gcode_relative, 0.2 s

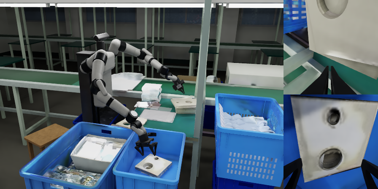R 501 -413 -54, 34 -9 -94, 91 -24 35, 89. L 582 257 129, 52 19 -83, -79 -28 -55, 3. Camera 898 -1663 812, -31 89 -34, 94 33 0

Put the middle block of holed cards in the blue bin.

T1 G91 G1 X-1.4 Y0.3 Z8.5 A0.0 B0.0 C0.0 S90.0
T2 G91 G1 X-1.5 Y-3.6 Z2.7 A-0.1 B-0.5 C-0.4 S4.0
